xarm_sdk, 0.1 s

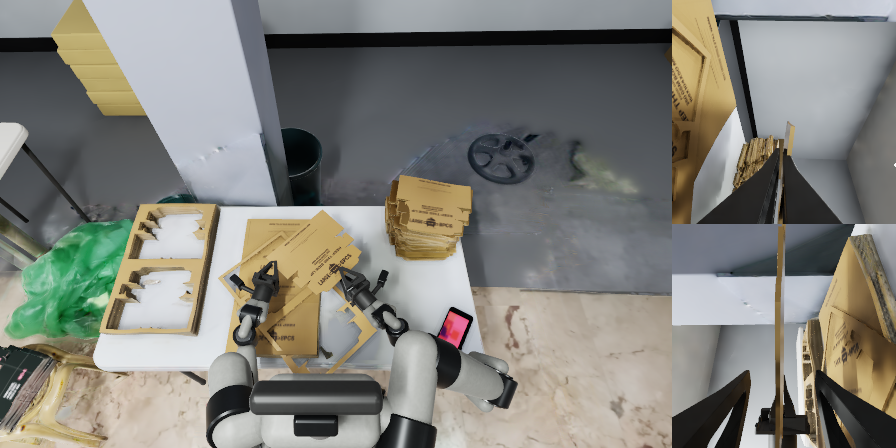R 427 -44 165, 79 61 1, 0 1 -100, 50. L 465 172 170, 97 -25 0, 0 -1 100, 3. Camera -81 -35 1260, 53 1 -85, -1 -100 -1
right.set_servo_cartesian([426.7, -43.6, 164.7, -89.5, 0.6, -52.1])
right.set_gripper_position(470)
left.set_servo_cartesian([465.1, 171.8, 170.4, 90.0, -0.6, 75.7])
left.set_gripper_position(27)

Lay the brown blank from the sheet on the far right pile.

right.set_servo_cartesian([429.1, -36.1, 163.4, -89.8, 0.1, -51.3])
right.set_gripper_position(449)
left.set_servo_cartesian([465.0, 172.0, 170.5, 90.0, -0.7, 75.7])
left.set_gripper_position(0)
